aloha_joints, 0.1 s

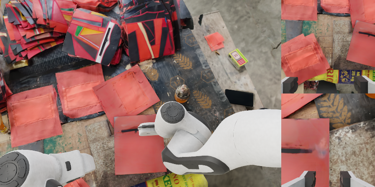R joints 10 16 16 -146 -12 160 96, 397 -67 75, -1 0 -100, -23 -97 0, 32. L joints 0 -39 0 -159 0 121 44, 327 283 302, 0 -1 -100, 3 -100 1, 78. Camera 252 76 987, 34 -11 -93, -29 -96 0
[0.004, -0.674, 0.004, -2.781, -0.004, 2.104, 0.772, 0.99, 0.170, 0.279, 0.285, -2.543, -0.211, 2.795, 1.667, 0.41]

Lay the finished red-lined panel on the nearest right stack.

[0.004, -0.674, 0.004, -2.781, -0.004, 2.104, 0.772, 1.00, 0.206, 0.339, 0.249, -2.516, -0.254, 2.831, 1.712, 0.43]
